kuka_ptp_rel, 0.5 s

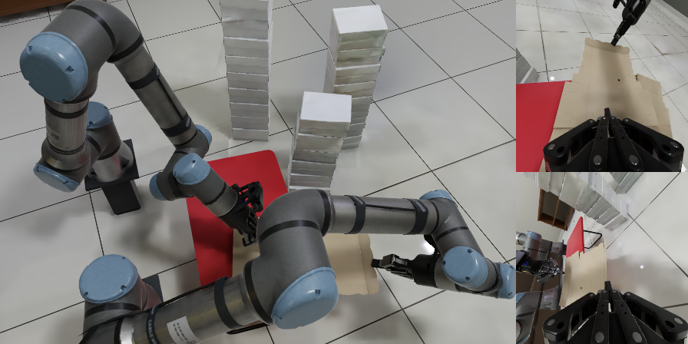R joints -98 -150 -49 -117 122 -83, 637 -324 27, -54 60 -58, 61 -19 -77, 2. L joints -126 -112 -135 14 89 -24, 371 -187 55, 48 -37 -80, -28 -92 25, 0. Camera 189 -703 1088, 18 57 -80, 95 -31 0

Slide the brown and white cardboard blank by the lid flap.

R: PTP_REL {A1 -0.12, A2 -0.40, A3 0.79, A4 -0.43, A5 -0.08, A6 -0.09}
R: GRIP(0.4)
L: PTP_REL {A1 -0.43, A2 -0.80, A3 0.61, A4 0.20, A5 0.26, A6 -0.34}
L: GRIP(0.1)
